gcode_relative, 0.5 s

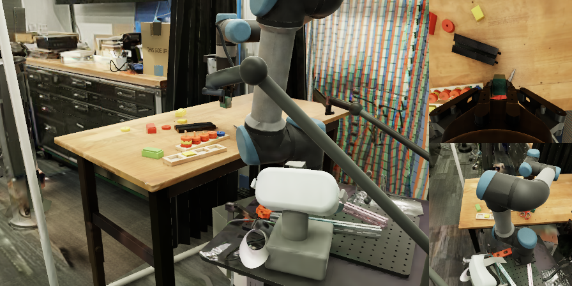R 383 -132 126, 0 1 -100, -24 -97 -1, 25. Camera -432 1044 429, 56 -76 -32, -80 -59 0

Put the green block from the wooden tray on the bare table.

G91 G1 X34.6 Y-69.8 Z-50.1 A0.0 B0.0 C0.0 S0.0
